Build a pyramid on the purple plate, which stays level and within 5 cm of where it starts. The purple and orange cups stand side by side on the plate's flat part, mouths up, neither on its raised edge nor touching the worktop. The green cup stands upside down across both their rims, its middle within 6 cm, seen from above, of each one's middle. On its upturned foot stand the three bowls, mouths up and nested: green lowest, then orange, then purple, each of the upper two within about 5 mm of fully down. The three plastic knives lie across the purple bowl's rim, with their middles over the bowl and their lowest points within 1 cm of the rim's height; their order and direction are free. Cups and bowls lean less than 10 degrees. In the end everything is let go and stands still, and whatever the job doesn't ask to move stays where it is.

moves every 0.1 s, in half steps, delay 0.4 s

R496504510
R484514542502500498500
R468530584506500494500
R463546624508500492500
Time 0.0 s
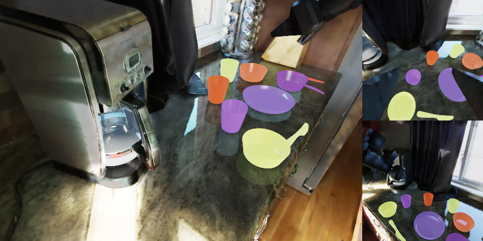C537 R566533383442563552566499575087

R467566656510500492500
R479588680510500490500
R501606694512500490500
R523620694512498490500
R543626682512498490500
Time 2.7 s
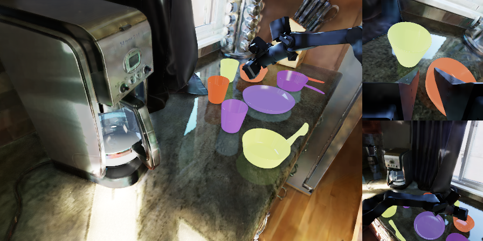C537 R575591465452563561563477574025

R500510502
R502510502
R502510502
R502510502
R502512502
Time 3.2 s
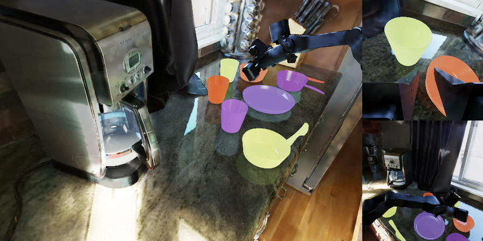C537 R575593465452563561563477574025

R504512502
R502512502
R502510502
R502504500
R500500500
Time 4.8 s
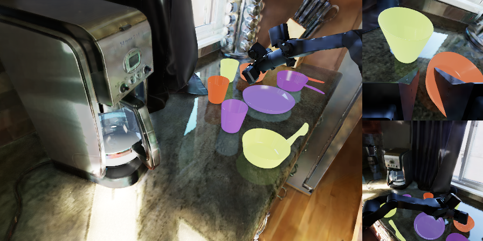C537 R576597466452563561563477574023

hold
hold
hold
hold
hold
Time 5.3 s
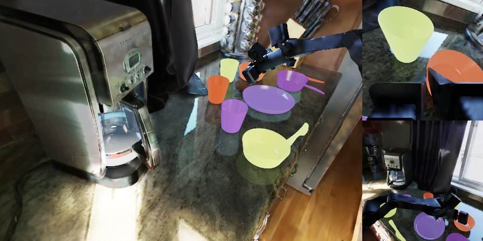C537 R576597466453564561563476574001

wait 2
R500488500
R498454504
R498412506
R502388502
R502396494
R502428492
R502468496
R500492500
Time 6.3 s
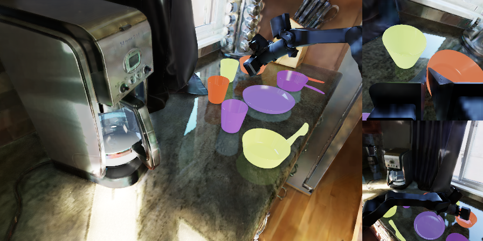C537 R575587467453564561563476574001

hold
hold
hold
hold
R496494494
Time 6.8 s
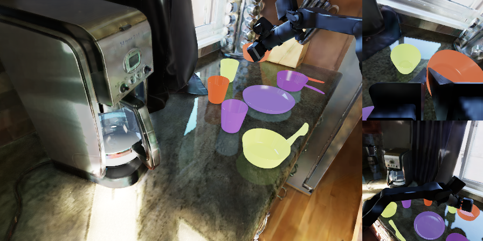C537 R576575466453564561563476574001

R480490478498498500500
R458480452498492500500
R440472426500488500500
R427466400500486502500
R423464378500484502500
R423466356500480502500
R429466338500476502500
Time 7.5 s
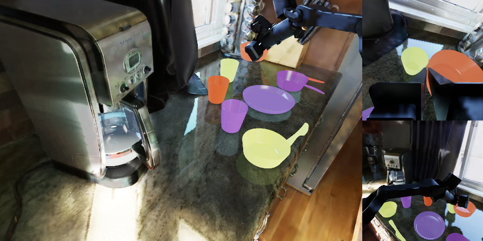C537 R570572460450564559560477576001

R441472324500476502500
R455484314498476500500
R473494310498476500500
R491504312498474502500
R507518318500474502500
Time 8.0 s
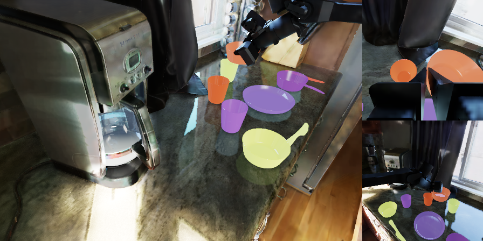C537 R552563425440563549546477586001

R519528332500474502500
R529536346498474502500
R539542364498478502500
R541544382500480502500
R539546402500482500500
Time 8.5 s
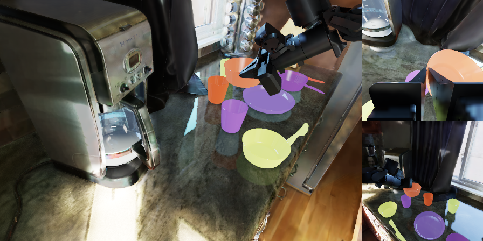C537 R548563379430562534526478594001

R538544422498484500500
R532540440498486500500
R524530458500490502500
R514518476
R506506492
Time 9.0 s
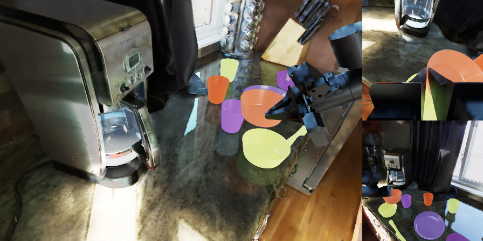C537 R558572348424562520508479597001

hold
hold
hold
hold
hold
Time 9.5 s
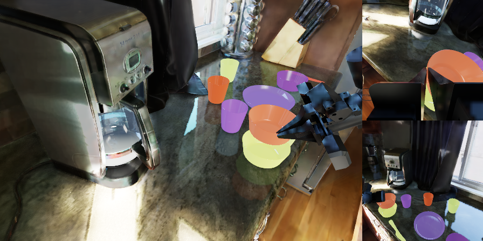C537 R562577340422561515503479598001

hold
R498520500
R496562500
R498596498498500498500
R502584498
R502540500
R500508500
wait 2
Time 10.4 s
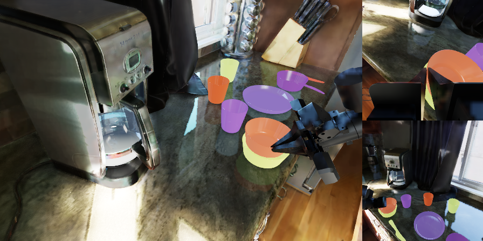C537 R562590340423561515503479598001

hold
R498500498500500500540
R500500498500500500540
R500488498500500500540
R502476496500500500540
R500468494500500500536
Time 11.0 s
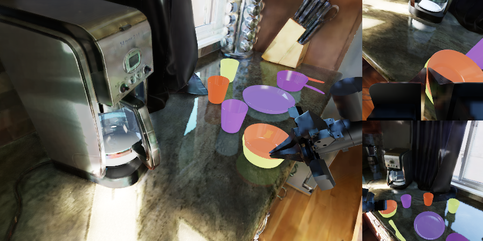C537 R562593340423561515503479598006

R500468492500500502524
R500478494
R500490498
hold
hold
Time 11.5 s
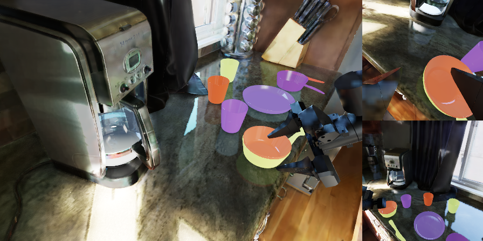C537 R562588339423561515503480598085

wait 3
R494496520496510500500
R482488570486534500500
R473482632476560504500
R475482672474576508500
R489492672476572508500
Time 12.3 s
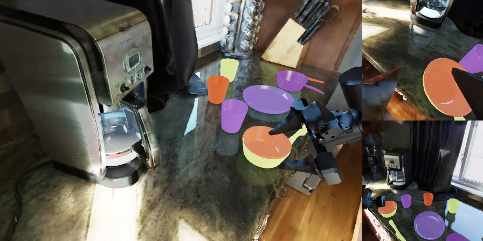C537 R562586339422561516504480598086

R501498622484550506500
R502502554492522504500
R500500510
hold
hold
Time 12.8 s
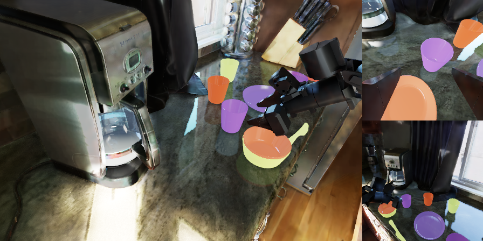C537 R557583373435563542553498585086

hold
R484512508
R454540530
R432562546
R444558540
R474528518
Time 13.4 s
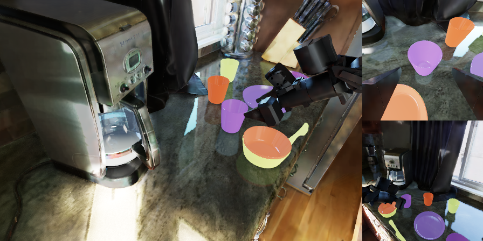C537 R557584377437564544558501582086

R494506504
hold
hold
hold
hold
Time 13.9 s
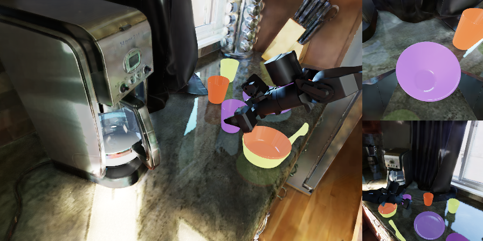C537 R547594384437564544558501582086

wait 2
R500502500500500500460
R500502500500500500460
R500500500500500500460
R500502500500500500460
R500498500500500500460
R500500500500500500460
R500488500
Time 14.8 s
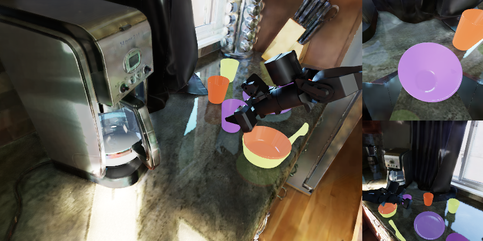C537 R547594384437564544558501582068

R502476500
R500466500
R500480500
R500492500
hold
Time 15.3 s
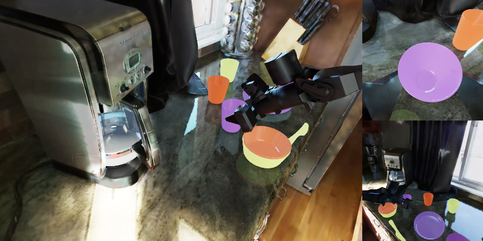C537 R547593384437564544558501582068

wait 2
R506496512500504500490
R528492550500514500490
R557482594500528500490
R591480627500542498490
R619476643500548498490
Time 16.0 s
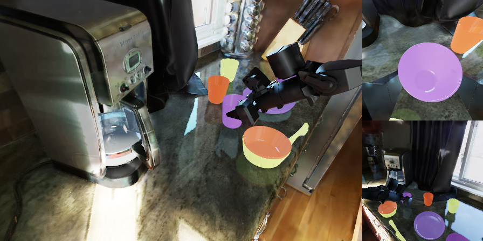C537 R547590384437564544558501581068

R643474643500552500490
R653474629500550500490
R647478603500546500490
R624482575500536500490
R580490542500522500490
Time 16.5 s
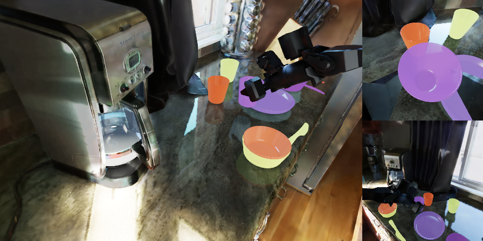C537 R567585411454564561580501560068

R530494516500508500490
R504500504
hold
hold
hold
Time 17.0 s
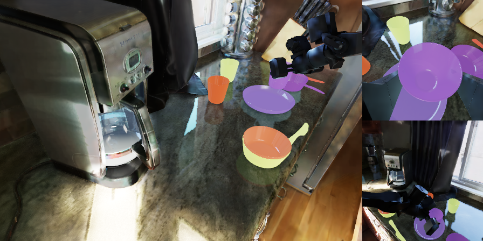C537 R596581431475564573595501533068

hold
R500526502
R500572502
R500588498
R500550498
R500510500
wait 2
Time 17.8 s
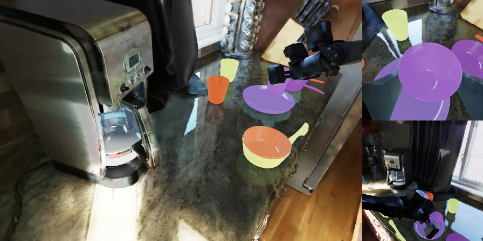C537 R596589431475564572595501533068

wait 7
R500502498500500498519
R500498500500500498519
R500500500498500500518
hold
hold
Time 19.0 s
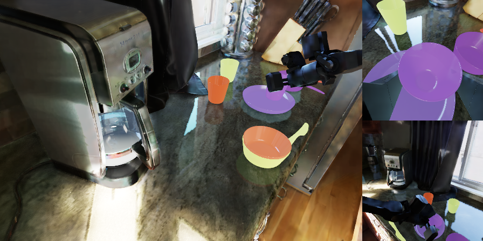C537 R596593431475564572595501533068

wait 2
R504492492
R512470470
R518446444
R522440428
R524448432
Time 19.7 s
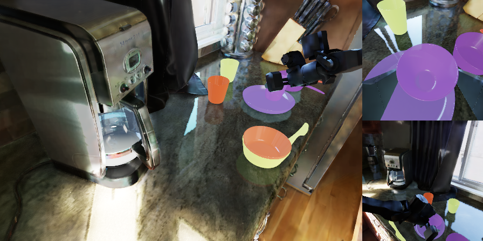C537 R596593431475565572595500533086

R518466452
R508486478
R500496494
hold
hold
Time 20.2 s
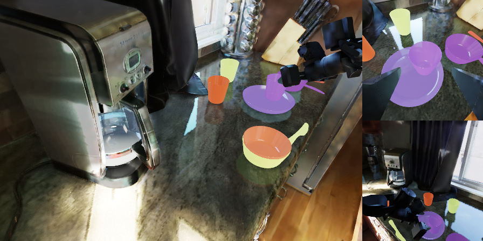C537 R601581418475564572595500533086

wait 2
R488498506500498500500
R452496514498490498500
R402494525494482498500
R360500527492476498500
R330508521490472496500
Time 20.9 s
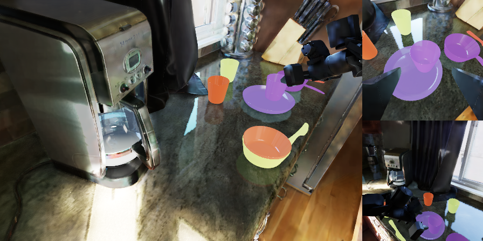C537 R601580416474564572594500533086

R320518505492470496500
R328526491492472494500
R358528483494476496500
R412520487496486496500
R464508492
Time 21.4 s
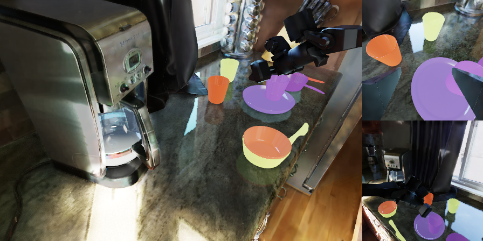C537 R570580421464569562587500550086

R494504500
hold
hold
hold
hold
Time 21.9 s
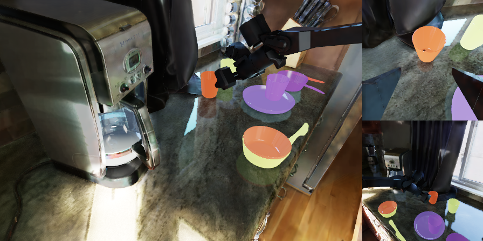C537 R546585418457573554579500562086

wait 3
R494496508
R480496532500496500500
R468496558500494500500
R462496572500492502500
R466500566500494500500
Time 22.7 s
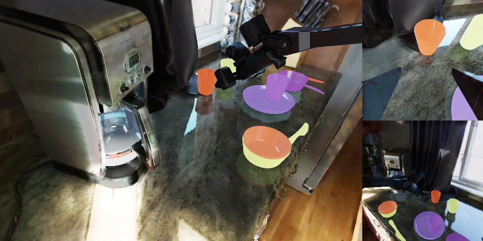C537 R546585418458573554579500562086

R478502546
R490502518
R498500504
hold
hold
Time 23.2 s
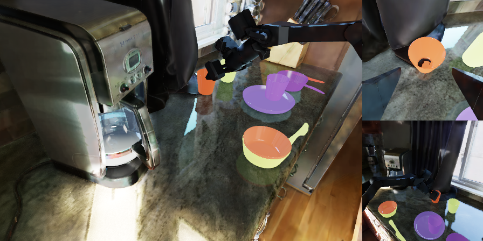C537 R539585432455572552576501565086

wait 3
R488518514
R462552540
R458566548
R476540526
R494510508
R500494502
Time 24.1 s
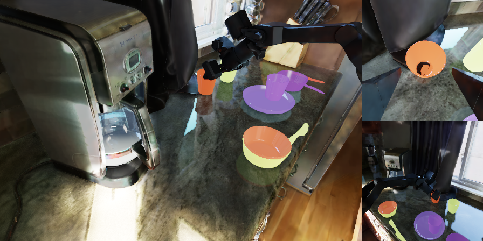C537 R536587436455573552576500565086

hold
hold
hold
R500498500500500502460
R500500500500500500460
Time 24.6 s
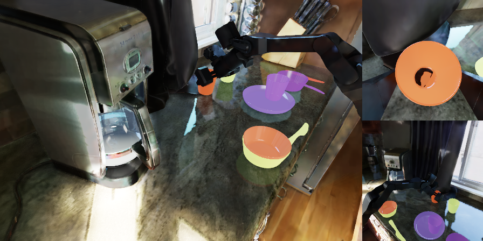C537 R532595441456573552576500565086

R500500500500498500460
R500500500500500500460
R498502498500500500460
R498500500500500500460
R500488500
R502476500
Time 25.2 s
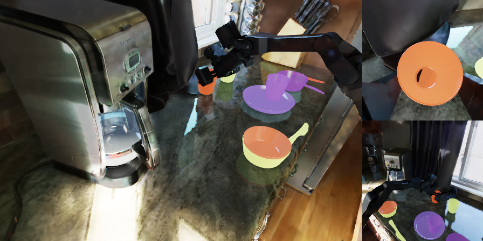C537 R532595441455573552576500565068

R500470500
R500478500
R500490500
hold
hold
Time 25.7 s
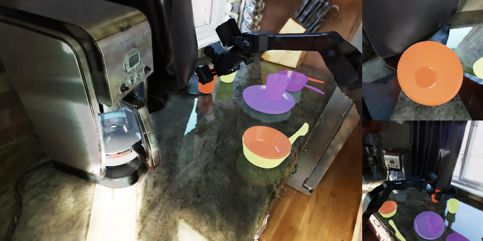C537 R532592441455573552576500565068

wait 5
R506500498500502500490
R522494492500508500490
R544486484498516500490
R564480474496524500490
R582480466496530500490
R596482457498534498490
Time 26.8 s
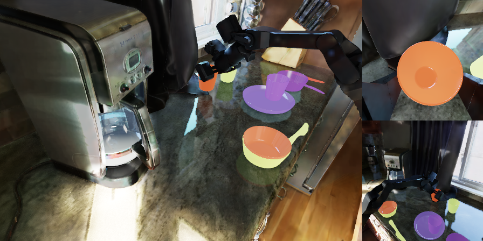C537 R533590440456573552576500565068

R604488449498538498490
R608492443498538500490
R608498441500536502490
R598506445502532500490
R584510452502528500490
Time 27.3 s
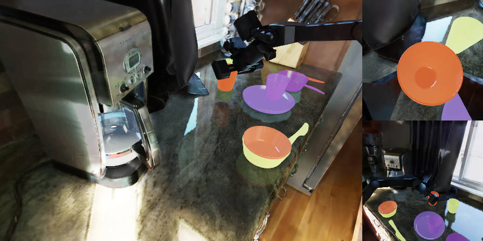C537 R552585432470575559589500545068

R564508462500520500490
R538506476500512502490
R516502490
hold
hold
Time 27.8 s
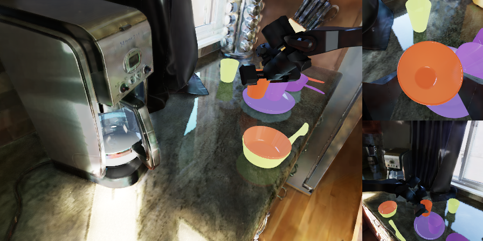C537 R575585418487574566598500519068

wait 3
R500516504
R508548510
R510560508
R506538502
R502508500
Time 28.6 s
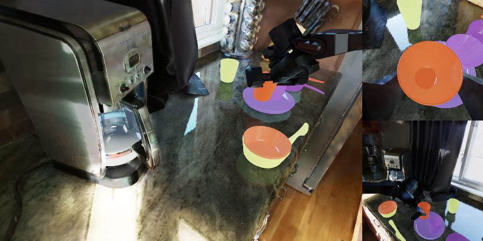C537 R579586416489574567599501516068

hold
hold
hold
hold
hold
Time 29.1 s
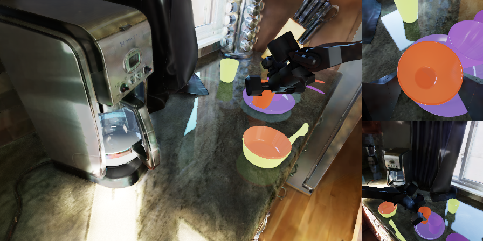C537 R580594417489574567599501515068

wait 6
R500500500500502500519
R500500500500502500519
R500500500500500500518
hold
hold
hold
hold
R500490492
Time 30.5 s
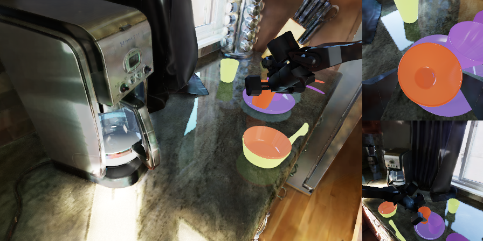C537 R580594417489574567599501515086

R502466472
R504440448
R508428432
R512432434
R512454454
R506482478
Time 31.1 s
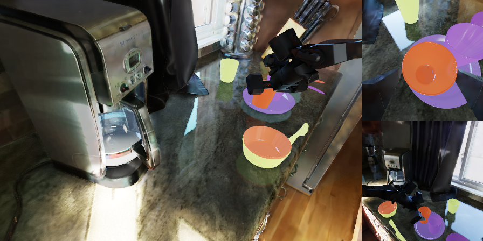C537 R580589414489574567599501515085

R500496496
hold
hold
hold
hold
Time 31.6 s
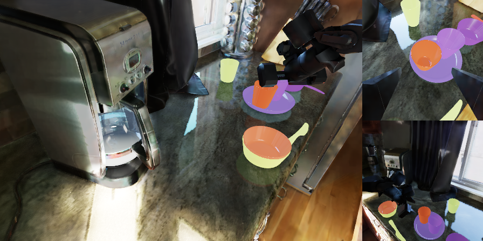C537 R582578403489573567599501515085

R494500512
R474500542502494504500
R450500584508484508500
R435502622514476510500
R431504648520474510500
R443512662524474508500
R457520660528474506500
R473522642530476502500
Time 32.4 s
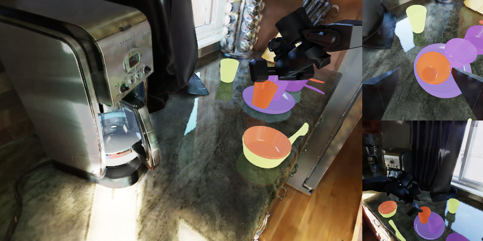C537 R576578414482571568598504522085

R487518608526480500500
R494512566516488500500
R500504528506496500500
R498500504
hold
